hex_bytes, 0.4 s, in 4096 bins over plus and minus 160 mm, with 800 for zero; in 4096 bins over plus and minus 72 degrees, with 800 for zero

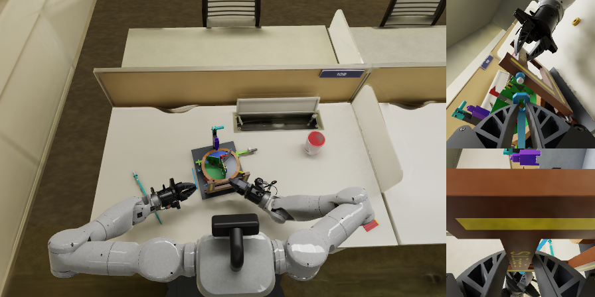R 43 1132 456, -86 -8 50, -5 100 7, 24. L -115 1133 434, 88 17 44, 14 79 -59, 17. Camera 1272, 1 87 48, 100 -1 0

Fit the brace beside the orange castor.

7F38268307D17FB7FDFFF800800800800800800FFF
